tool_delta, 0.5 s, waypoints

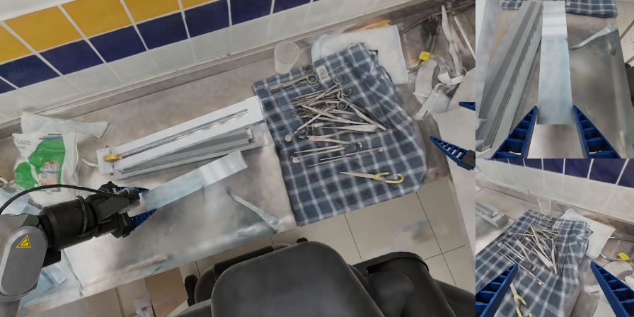R 460 669 205, -61 55 57, 68 -1 73, 101. L -219 789 44, 64 71 30, 43 0 -90, 49. Camera 892, 0 98 19, 100 0 0

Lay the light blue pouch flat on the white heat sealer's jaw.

L551497551524500475490
